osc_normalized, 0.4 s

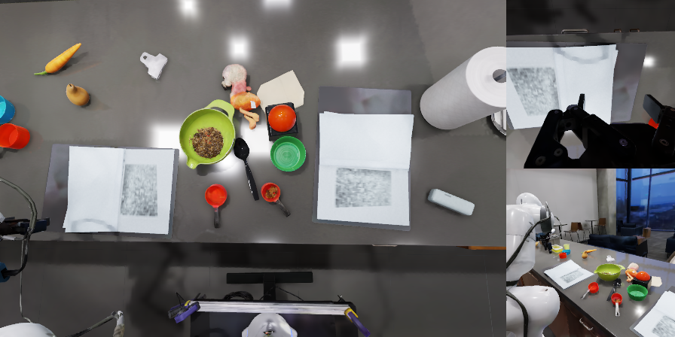R 415 632 214, 10 13 -99, 6 99 14, 88. Camera 448 -16 867, 13 6 -99, -4 -100 -6

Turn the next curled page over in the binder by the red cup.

done
